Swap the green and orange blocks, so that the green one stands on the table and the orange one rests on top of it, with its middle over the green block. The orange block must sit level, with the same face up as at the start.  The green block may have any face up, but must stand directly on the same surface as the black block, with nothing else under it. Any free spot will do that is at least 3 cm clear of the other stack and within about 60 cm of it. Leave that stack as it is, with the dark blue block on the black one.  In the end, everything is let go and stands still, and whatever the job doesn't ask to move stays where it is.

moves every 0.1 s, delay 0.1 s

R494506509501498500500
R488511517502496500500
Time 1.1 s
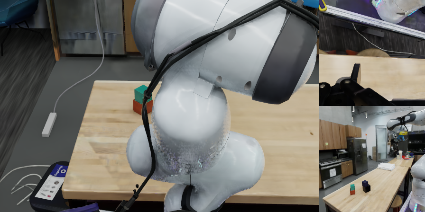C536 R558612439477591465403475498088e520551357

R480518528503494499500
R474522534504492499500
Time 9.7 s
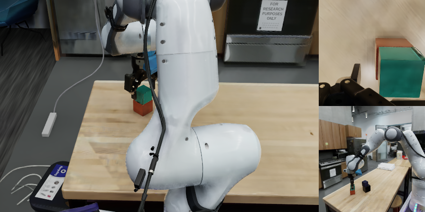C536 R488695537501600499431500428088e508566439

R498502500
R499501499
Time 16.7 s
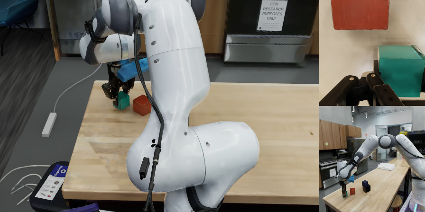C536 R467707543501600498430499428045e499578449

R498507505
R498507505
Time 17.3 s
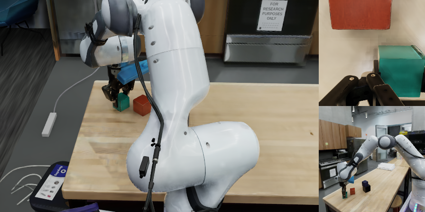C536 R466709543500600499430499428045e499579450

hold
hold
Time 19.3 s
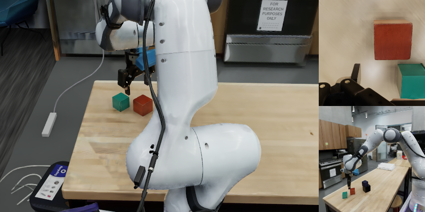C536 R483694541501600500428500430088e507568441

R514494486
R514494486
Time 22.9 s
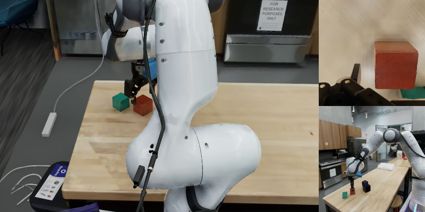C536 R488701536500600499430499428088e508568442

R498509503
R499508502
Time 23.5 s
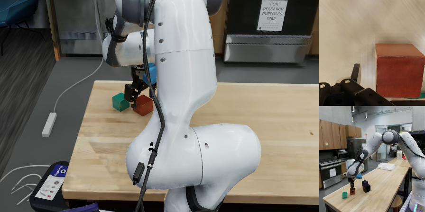C536 R487706537500600499430499428088e507570444

R499502502
R499500502
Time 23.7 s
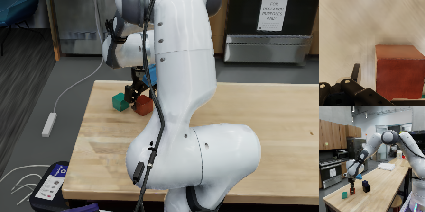C536 R487707537500600499430499428088e507571445

hold
hold
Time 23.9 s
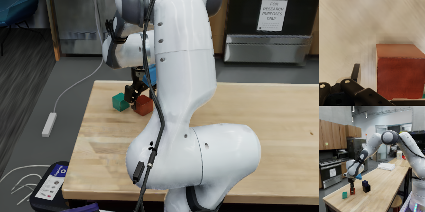C536 R487707537500600499430500428088e507571445

hold
hold
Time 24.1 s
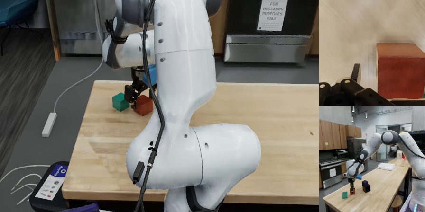C536 R487707537500600500430500428088e507571445

hold
R500500499500499500460
R500500499500499500460
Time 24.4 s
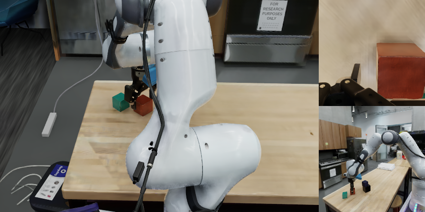C536 R487707537500600500430500428087e507571445

R500500499500499500460
R500500499500499500460
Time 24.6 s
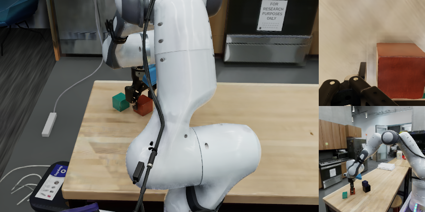C536 R487707537500600500430500428070e507571445

R500500499500499500460
R500500499500499500460
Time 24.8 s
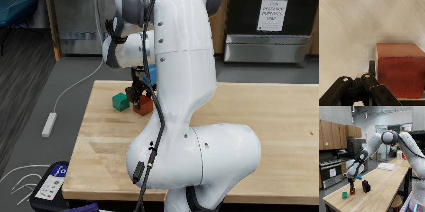C536 R487707537500600500430500428053e507571445

R500500499500499500460
R500500499500500500460
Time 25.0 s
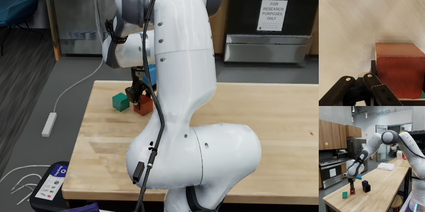C536 R487707537500600500430500428051e507571445

R500500499500500500460
hold
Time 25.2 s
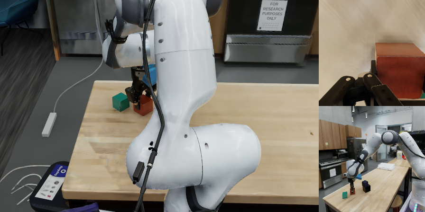C536 R487707537500600500431500428051e507571445

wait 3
R501490499
R501480499
R498461500
R496443500
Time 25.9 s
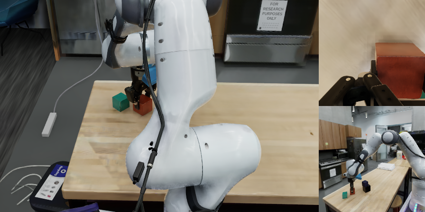C536 R487705538500600500431500428051e507570444

R484446502
R473455504
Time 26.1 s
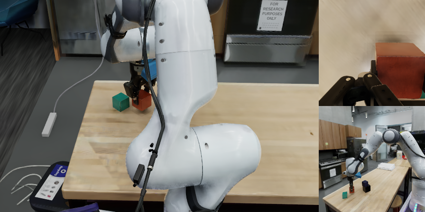C536 R485699538499600501431500428051e507568442

R467470506
R468483506498502499490
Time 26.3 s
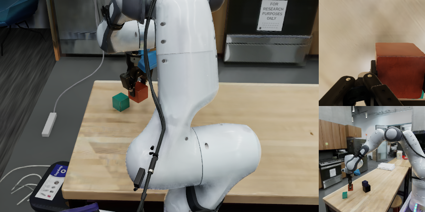C536 R481693539499600501432500427051e507566440

R473492507497502498490
R479497508497502498490
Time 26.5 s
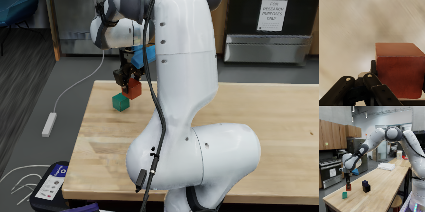C536 R476690540498600501432500427051e506566439

R484499509498502498490
R487500509498503498490
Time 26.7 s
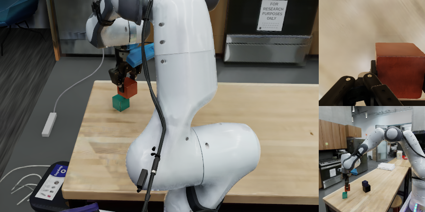C536 R473690540498600501432499426051e505567440

R489500508498503498490
R489499507498503497490
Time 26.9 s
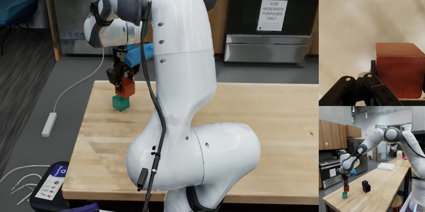C536 R471690541498600501432499426051e504568441

R489498506498502497490
R489498506499502497490
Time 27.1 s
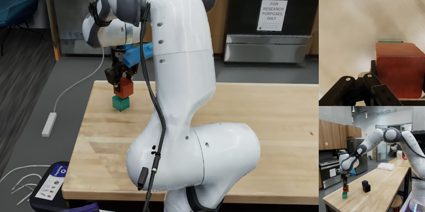C536 R469691542498600501432499427051e504568441

R491498506499502497490
R494498505499502497490
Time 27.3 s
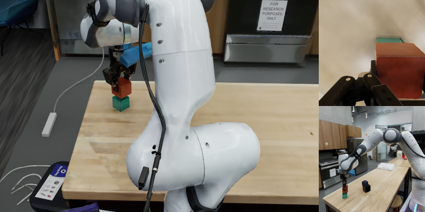C536 R468691542498600501432499426051e503569442

R497497504498503497490
R499497504498503497490
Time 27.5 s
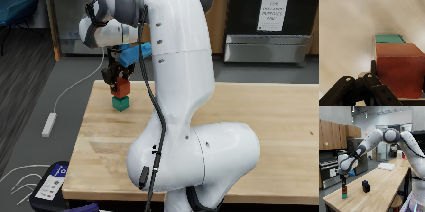C536 R467691542498600501432499426051e503569442

R500497503498502498490
R500497503499502498490
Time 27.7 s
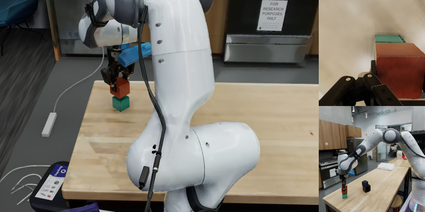C536 R467691542498600500432499427051e502570442

R501497502499502498490
R501497502499502498490
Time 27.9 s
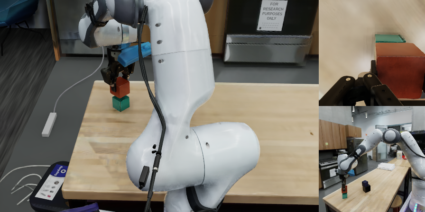C536 R467691542498600500432499427051e502570443

R500498502
hold
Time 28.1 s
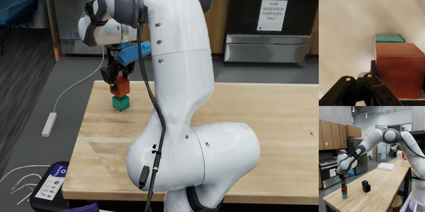C536 R467690543499600500431499428051e502570443

hold
hold
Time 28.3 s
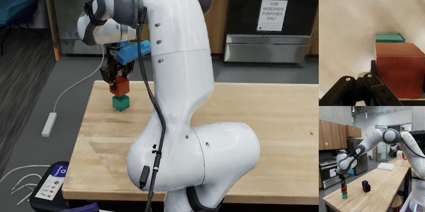C536 R466690543499600499431499428051e502570443

hold
hold
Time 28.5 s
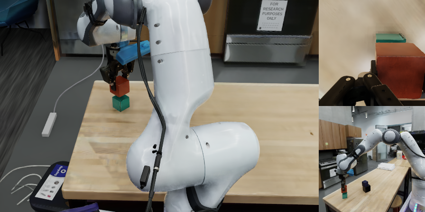C536 R466690543500600499431499428051e502570443

hold
hold
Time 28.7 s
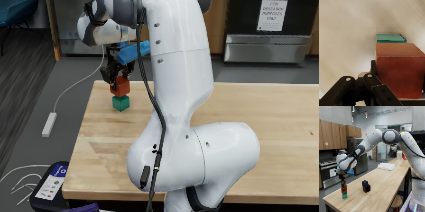C536 R467690543500600499431499428051e502570443

hold
R500504500
R500507500
R500510500
R500512500
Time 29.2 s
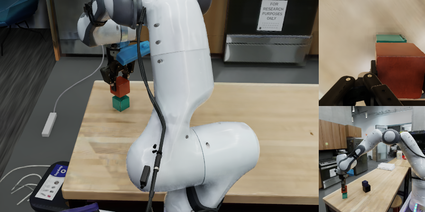C536 R467691543500600499431499428051e502571443

R500511501
R500511502
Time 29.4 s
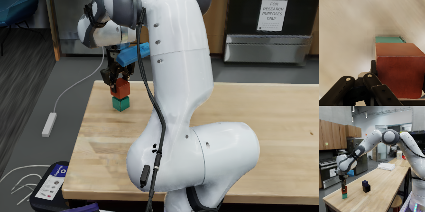C536 R467692542500600498431499428051e501571444

R499511503
R499508504
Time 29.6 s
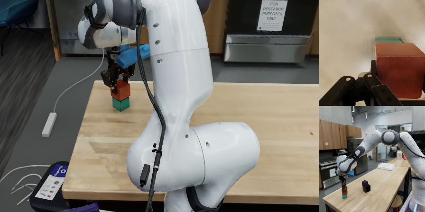C536 R467694542500600498431498428051e501572444

R499506504
R499504504
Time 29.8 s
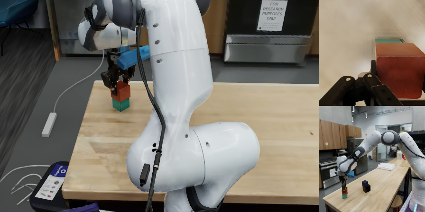C536 R467695542500600498431498428051e501572445

R499502504
R499502504
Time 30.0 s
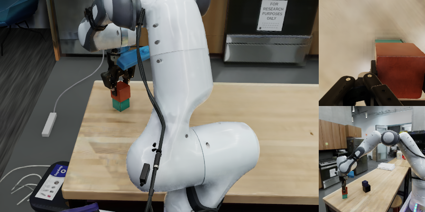C536 R467695542500600498431499428051e501572445

R499502503
R500502501
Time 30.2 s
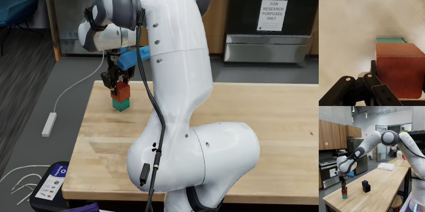C536 R467695543500600499431499428051e501572445

hold
hold
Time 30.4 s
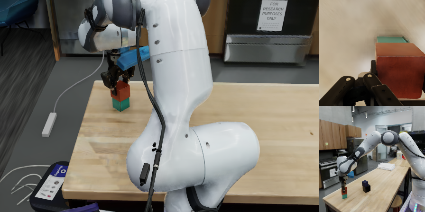C536 R467695543500600499431499428051e501572445

hold
R500501498
R500501498
R500501498
R500501498
R500501498
R500501498
R500501498500500500537
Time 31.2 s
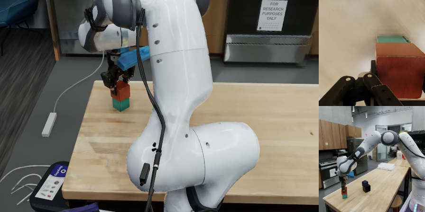C536 R467695543500600500431499428051e501572445

R500500498500500500537
R500500498500500500537
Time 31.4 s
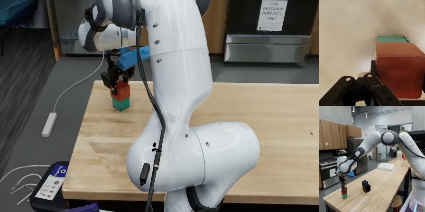C536 R467695543500600500431500428054e501572445

R500498499500500500530
R500485501500500500521
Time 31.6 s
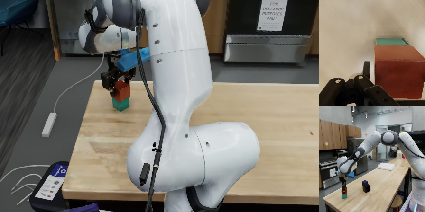C536 R467696543500600499431499428072e501572445

R499475502500500500512
R499455502
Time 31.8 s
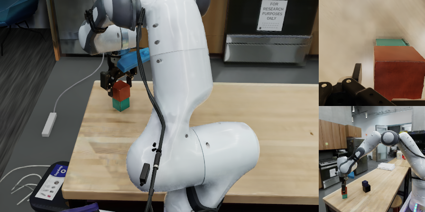C536 R467696543500600500431500428087e501572445

R500439500
R501428498
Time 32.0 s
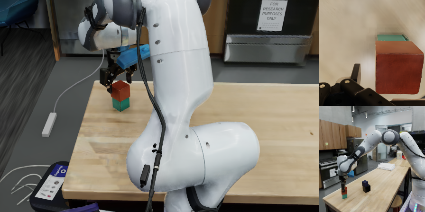C536 R467692544499600501431500428088e502571443

R501424497
R501444496
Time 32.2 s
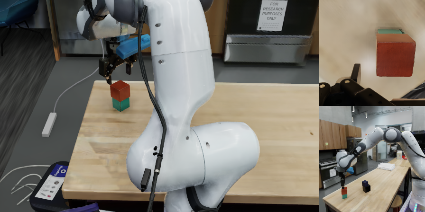C536 R467682544499600501431501428088e503567440

R500466495
R499486495
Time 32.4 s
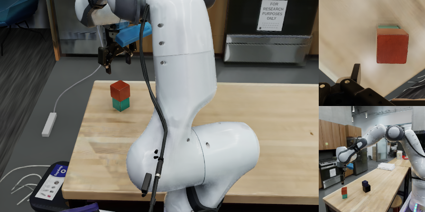C536 R467673544499600502430501428088e504565437

R499497496497500500500
R499499496497500500500
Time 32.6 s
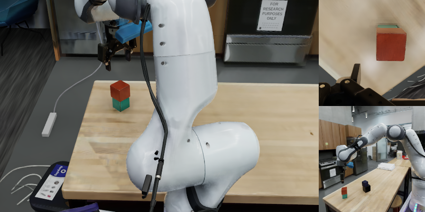C536 R467671544500600502431501428088e504564436

R499499497497500500500
R498498498
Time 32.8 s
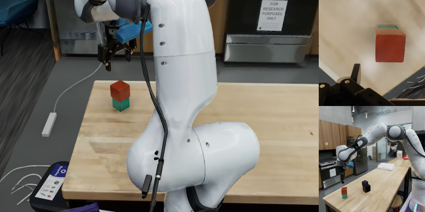C536 R467671543500600501431501428088e504564436

R498497500
R498497502
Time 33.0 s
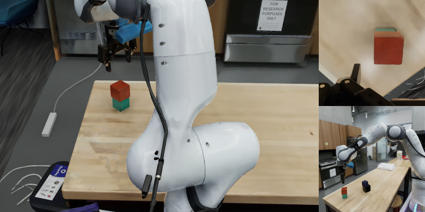C536 R467671543500600500431500428088e504564436

R498498503
R499500502
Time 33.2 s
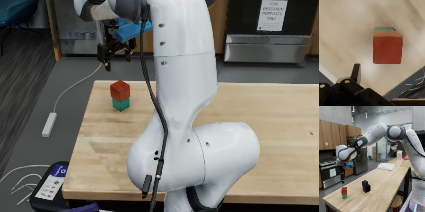C536 R467671543500600500431500428088e504564436

R499501502
hold
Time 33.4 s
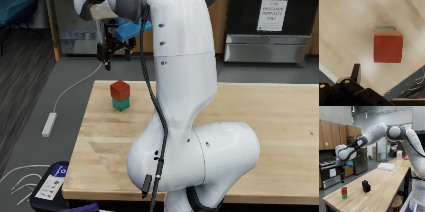C536 R467670543500600500431500428088e504564436

hold
hold
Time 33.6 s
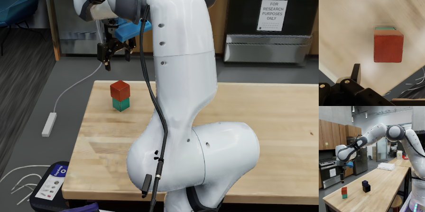C536 R467671543500600499431500428088e504564436

hold
hold
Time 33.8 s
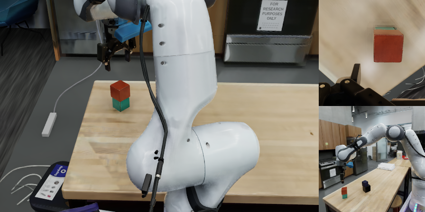C536 R467671543500600499430499428088e504564437

hold
hold
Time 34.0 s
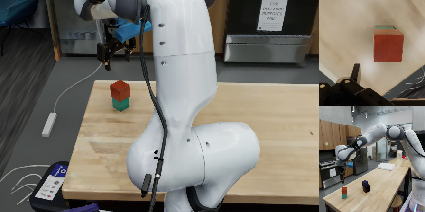C536 R467671543500600499430499428088e504564437

hold
hold
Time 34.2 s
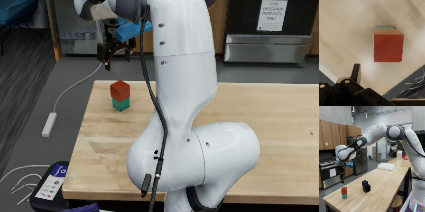C536 R467671543500600499430499428088e504564437

hold
hold
